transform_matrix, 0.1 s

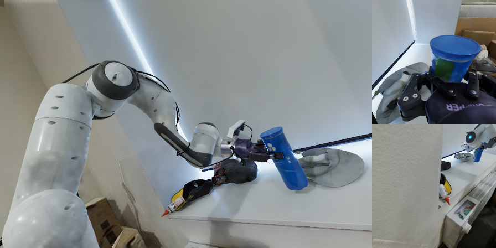R 631 -145 168, 21 -92 -34, -97 -23 1, 76. Camera 40 -470 411, 62 78 -1, 69 -56 -46
matrix: 0.084 -0.974 0.212 0.631 -0.333 -0.228 -0.915 -0.145 0.939 0.006 -0.343 0.168; gripper: 0.076

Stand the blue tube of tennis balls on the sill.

matrix: 0.091 -0.967 0.237 0.630 -0.329 -0.253 -0.910 -0.124 0.940 0.005 -0.341 0.170; gripper: 0.036
